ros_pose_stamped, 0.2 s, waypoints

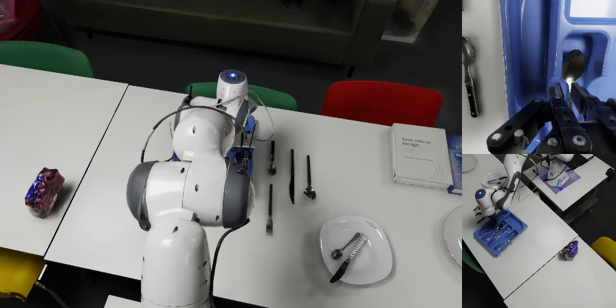R 693 61 82, 0 3 -100, -19 98 3, 18. Camera 12 -95 1110, 53 12 -84, 22 -98 0
pose: {position: {x: 0.6931, y: 0.0609, z: 0.0819}, orientation: {x: 0.096, y: -0.995, z: -0.013, w: 0.000}}
gripper: {position: 0.0180}

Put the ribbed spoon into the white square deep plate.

pose: {position: {x: 0.7171, y: 0.0707, z: 0.0780}, orientation: {x: 0.090, y: -0.996, z: 0.000, w: 0.002}}
